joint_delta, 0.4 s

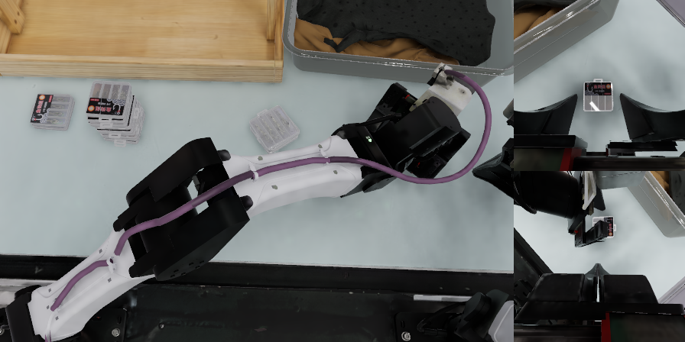R joints -33 73 43 -50 -49 -75, 238 -334 107, 52 57 -64, 73 -68 -2, 0. L joints -64 145 115 -7 -18 -14, 323 -257 41, 61 -55 -57, -67 -75 1, 87. Camera 0 -1 708, 36 1 -93, 1 -100 -1

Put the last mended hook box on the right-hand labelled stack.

R494500501516512510500 L501523501515497507501
